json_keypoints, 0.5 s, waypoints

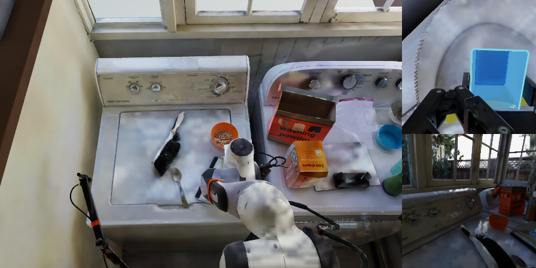R 442 136 49, 0 0 -100, -90 43 0, 59. Camera 16 155 1239, 46 11 -88, 24 -97 0
{"arm": {"points": [442.0, 136.2, 168.6, 477.4, 119.1, 48.5, 406.0, 153.4, 48.7]}}

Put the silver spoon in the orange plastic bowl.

{"arm": {"points": [441.6, 137.8, 168.1, 485.2, 116.6, 48.1, 398.1, 159.1, 48.1]}}
